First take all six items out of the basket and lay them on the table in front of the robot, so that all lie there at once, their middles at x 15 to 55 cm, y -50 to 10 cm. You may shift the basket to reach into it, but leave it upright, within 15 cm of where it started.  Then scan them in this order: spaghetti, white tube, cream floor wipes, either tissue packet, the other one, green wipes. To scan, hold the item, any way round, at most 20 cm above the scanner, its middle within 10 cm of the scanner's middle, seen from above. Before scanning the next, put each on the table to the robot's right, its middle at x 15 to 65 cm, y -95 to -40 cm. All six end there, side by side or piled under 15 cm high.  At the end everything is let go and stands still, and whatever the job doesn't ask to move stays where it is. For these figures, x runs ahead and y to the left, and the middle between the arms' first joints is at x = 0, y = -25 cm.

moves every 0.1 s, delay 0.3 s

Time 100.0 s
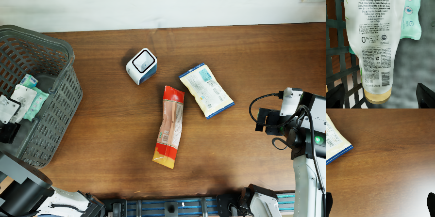C569 R584679313510583554599496488097 L361703315475589539587538469074

L491520511
L492519512
L497514509
L500506506
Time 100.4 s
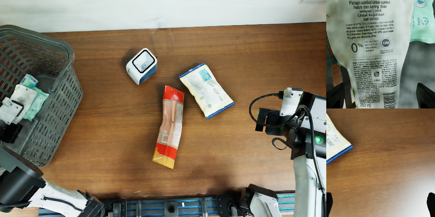C569 R584679313510583554599496488097 L358713317476589538586538466074

L500498506
L500496506
L500496506
L500496506
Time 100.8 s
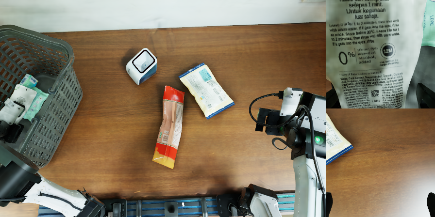C569 R584679313510583554599496488097 L357717318477590537587537466074

L500496505501501500460
L499496504501500500460
L499496504501500500460
L499496504501500500460
L499496504501500500460
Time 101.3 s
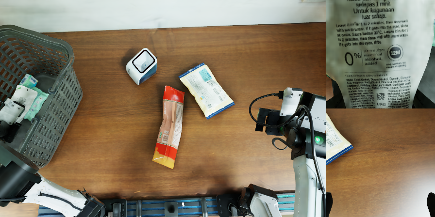C569 R584679313510583554599496488097 L357717318476590537587537466049

L499497503501500500460
L501490500
L503482498
L507468498
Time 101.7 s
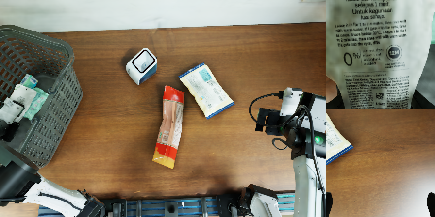C569 R584679313510583554599496488097 L356717318476589538586538466049

L509454499503500502490
L515433502505499504490
L520419504507498505490
L519427505507498505490
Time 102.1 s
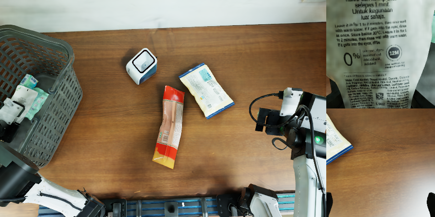C569 R584679313510583554599496488097 L360712316481592534588531465049

L515442503505498505490
L509467501503498503490
L504482499502498502490
L500488498501498503490
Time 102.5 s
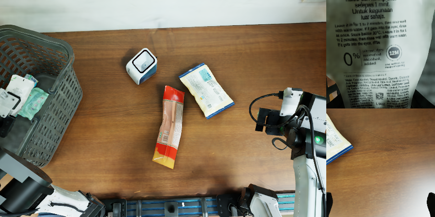C569 R584679313510583554599496488097 L366693317478590538587535466049

L500488498501498503490
L500488498501499503490
L500488498501499503490
L500488498501499503490
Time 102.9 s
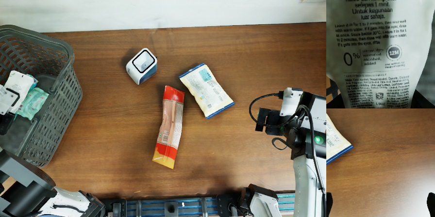C569 R584679313510583554599496488097 L367692318479590538588535467049

L500491499
L500496499
L500500500
hold
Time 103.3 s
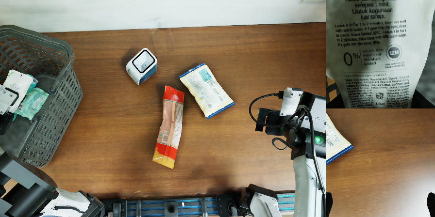C569 R584679313510583554599496488097 L367689317476589539587538468049

hold
L507489500
L513478500501499500490
L522459501503499501490
L527446502505498502490
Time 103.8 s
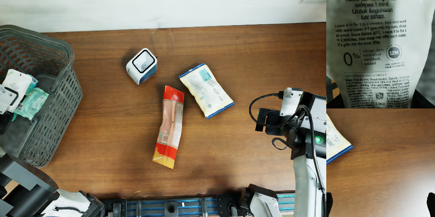C569 R584679313510583554599496488097 L368689317477590538587536468049

L531439503505497501490
L533438503505496501490
L534441502505495500490
L536444501504494500490
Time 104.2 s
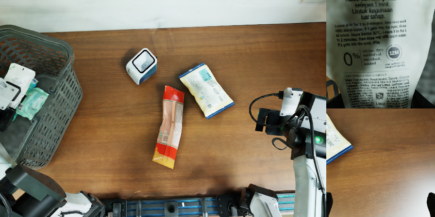C569 R584679313510583554599496488097 L378673317477589539587537468049

L539447500504493499490
L541450500504493499490
L539463499504492498490
L535474498504492498490
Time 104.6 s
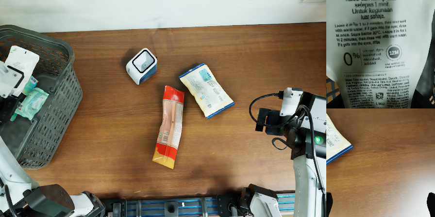C569 R584679313510583554599496488097 L395651317477588542588538471049

L532483497502491497490
L533492497501491497490
L534499497501491496490
L535504495500490496490
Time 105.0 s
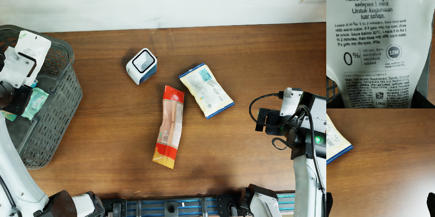C569 R584679313510583554599496488097 L409641317477587545590536475049

L534514493498490495490
L533525494495489494490
L531532494493489493490
L529536496491489493490
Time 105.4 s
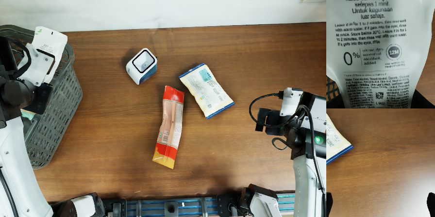C569 R584679313510583554599496488097 L422638316479585547591535479049

L527539495491489493490
L527540495490489493490
L526541496490490493490
L525541498490490493490
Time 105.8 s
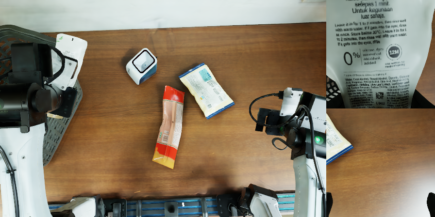C569 R584679313510583554599496488097 L434646314483590541595526482049

L525543498489491493490
L525545499488492492490
L527548500487492492490
L528550500486493491490
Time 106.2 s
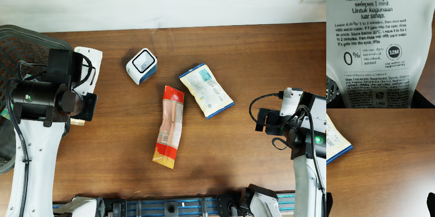C569 R584679313510583554599496488097 L444657313487594532598517488049

L528552499486493491490
L527552498486493491490
L527552497485494491490
L527553497484495492490
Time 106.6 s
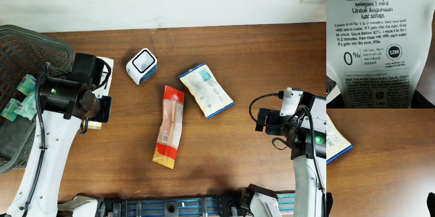C569 R584679313510583554599496488097 L452667313493597524599510492049

L526554497484495492490
L526554496485495492490
L524554495485495492490
L524554494485496492490
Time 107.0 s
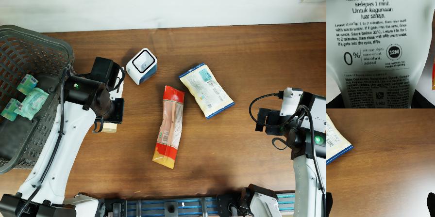C569 R584679313510583554599496488097 L461681314501599513600499496049

L522554494485496493490
L521555494485496494490
L520555494486497494490
L519556494486497494490
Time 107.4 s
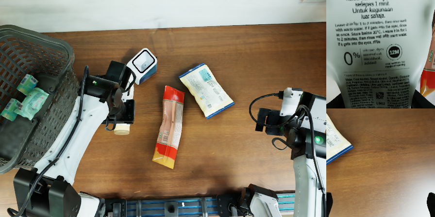C569 R584679313510583554599496488097 L468694316509600505600491501049

L515555494488498495490
L512551494489498497490
L509546492490499498490
L507541491490499498490
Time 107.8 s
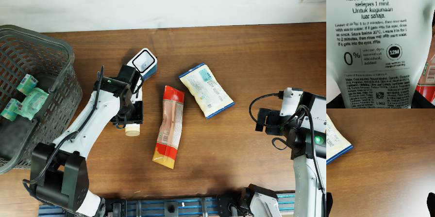C569 R584679313510583554599496488097 L473706319514599500599486504049

L504534489491499499490
L501531488492500500490
L499529487493500500490
L498529486493500500490
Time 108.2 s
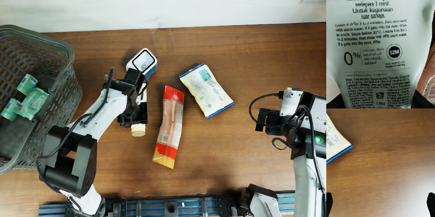C569 R584679313510583554599496488097 L476715320517599497598484506049

L498529485493500500490
L498528485493500501490
L497527485493500501490
L497527485493501501490
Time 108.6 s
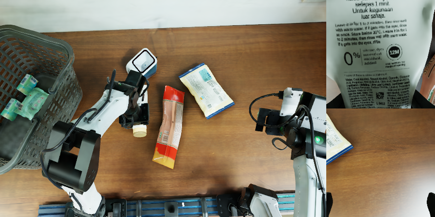C569 R584679313510583554599496488097 L477718321517598497598483506049

L497525486493501501490
L497522485493501501490
L497520486493501501490
L497519486493501501490
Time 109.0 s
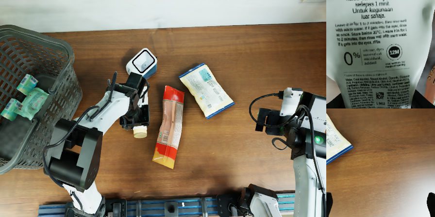C569 R584679313510583554599496488097 L477721320517598497598483506049

L497518486494501501490
L497518486494501501490
L498514488495500500490
L499508493497500500528
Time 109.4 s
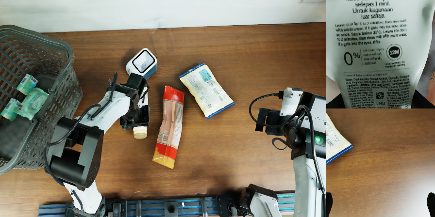C569 R584679313510583554599496488097 L477723319516598494599484506049

L500503497499500499528
L500501500499500500523
hold
hold
